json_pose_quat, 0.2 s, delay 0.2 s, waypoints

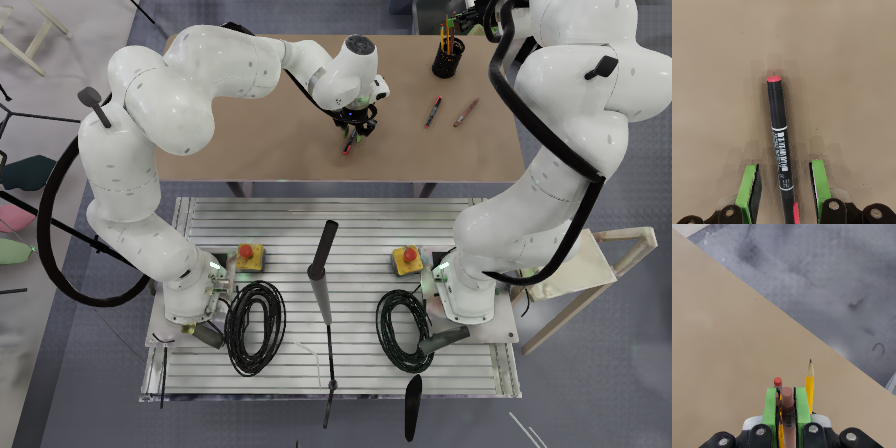R 709 -376 180, 54 54 -65, 70 -71 0, 9. L 407 -71 23, 0 1 -100, -38 -93 -1, 34. Camera -254 -18 960, 36 0 -93, 0 -100 0
{"right": {"position": [0.709, -0.376, 0.180], "rotation": [0.159, -0.839, -0.346, -0.388], "gripper": 0.009}, "left": {"position": [0.407, -0.071, 0.023], "rotation": [0.004, -0.981, 0.192, 0.001], "gripper": 0.034}}

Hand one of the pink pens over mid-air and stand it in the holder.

{"right": {"position": [0.706, -0.379, 0.161], "rotation": [0.159, -0.838, -0.346, -0.391], "gripper": 0.000}, "left": {"position": [0.407, -0.071, 0.017], "rotation": [0.003, -0.981, 0.192, 0.000]}}
